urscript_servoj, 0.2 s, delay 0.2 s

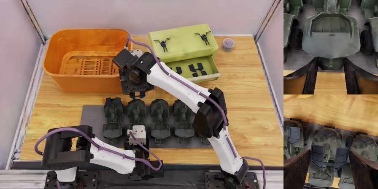R joints 51 126 126 -68 16 38, 325 55 155, 44 10 -89, 19 -98 -2, 64. L joints -88 99 45 -34 -66 -89, 149 56 43, 91 3 -41, 3 -100 0, 42. Camera -183 21 969, 51 2 -86, 1 -100 -1
servoj([0.8978, 2.2058, 2.2048, -1.1802, 0.2822, 0.6606]) # right
rq_move(62) # right
servoj([-1.5349, 1.7344, 0.7802, -0.5924, -1.1589, -1.5473]) # left
rq_move(128) # left

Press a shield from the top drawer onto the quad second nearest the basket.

servoj([0.9148, 2.2486, 2.2150, -1.1701, 0.3313, 0.7063]) # right
rq_move(105) # right
servoj([-1.5349, 1.7356, 0.7802, -0.5917, -1.1604, -1.5473]) # left
rq_move(166) # left
